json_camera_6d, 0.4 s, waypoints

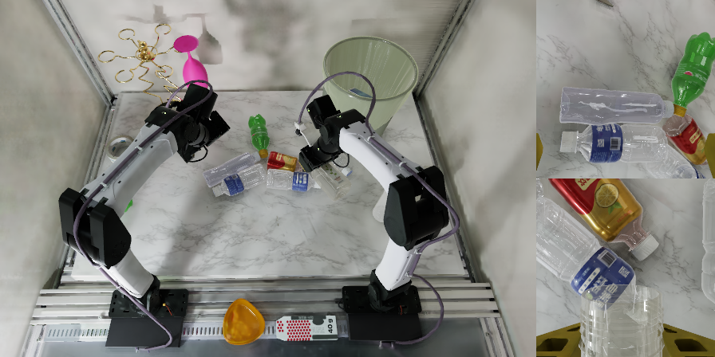R 129 -48 966, -17 28 95, 84 -47 29, 34. L -170 -107 912, 1 -2 100, 78 -63 -3, 90. Camera 951, -1 -50 -87
{"right": {"position": [0.129, -0.048, 0.966], "rotation": [-0.522, -0.838, 0.157, 0.837, -0.467, 0.286], "gripper": 0.034}, "left": {"position": [-0.170, -0.107, 0.912], "rotation": [-0.631, -0.776, -0.008, 0.776, -0.630, -0.025], "gripper": 0.090}}

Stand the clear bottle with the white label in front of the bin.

{"right": {"position": [0.182, 0.031, 0.956], "rotation": [-0.260, -0.953, 0.157, 0.962, -0.240, 0.132], "gripper": 0.000}, "left": {"position": [-0.086, -0.152, 0.980], "rotation": [-0.399, -0.914, -0.073, 0.916, -0.402, 0.018], "gripper": 0.090}}
